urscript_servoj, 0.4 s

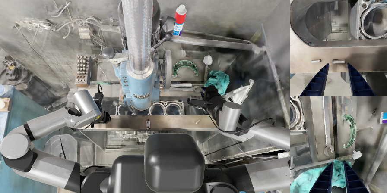R joints 55 -117 -60 -143 132 -48 86, 427 -253 101, 71 11 -69, 70 -2 72, 21. L joints -108 96 -100 -131 -80 -72 -145, 288 270 30, 6 1 -100, 0 -100 -1, 40. Camera 27 48 1048, 36 -1 -93, 0 -100 0
servoj([0.9593, -2.0478, -1.0421, -2.4876, 2.3077, -0.8441, 1.5028]) # right
rq_move(203) # right
servoj([-1.8890, 1.6680, -1.7416, -2.2810, -1.3950, -1.2555, -2.5293]) # left
rq_move(155) # left

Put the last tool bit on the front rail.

servoj([-1.9990, 1.8506, -1.6590, -2.3482, -1.2556, -1.4194, -2.4505]) # left
rq_move(153) # left
